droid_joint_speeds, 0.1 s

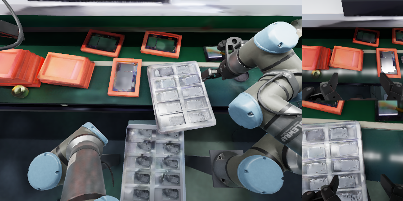R joints -55 -69 -132 -58 89 29, 376 -264 181, 19 8 -98, 12 -99 -6, 88. L joints -46 -54 -110 -85 73 40, 373 425 425, 48 2 -88, 2 -100 -1, 88. Camera 64 5 751, 34 1 -94, 1 -100 0

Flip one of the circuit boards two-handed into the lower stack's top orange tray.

[0.27, -0.20, -0.31, 0.32, 0.10, 0.22, 0.00, 0.00, 0.00, 0.00, 0.00, 0.00, 0.00, 0.00]
